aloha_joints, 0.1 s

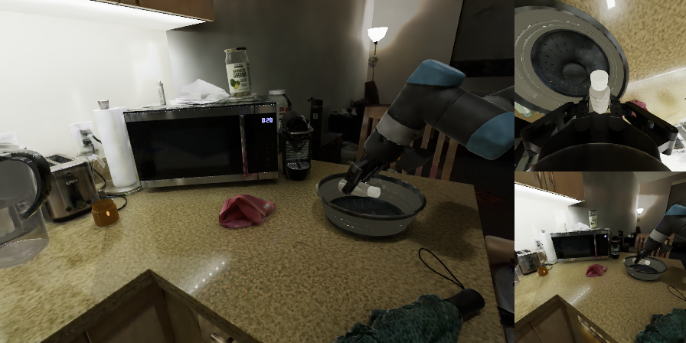R joints -195 -102 134 -149 -87 185, 467 27 117, 45 -7 -89, 30 95 8, 34. Camera 328 627 390, 54 -76 -36, -82 -57 -5
[-3.403, -1.784, 2.334, -2.593, -1.520, 3.221, 0.40]

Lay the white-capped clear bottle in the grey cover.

[-3.436, -1.618, 2.508, -3.093, -1.487, 3.268, 0.00]
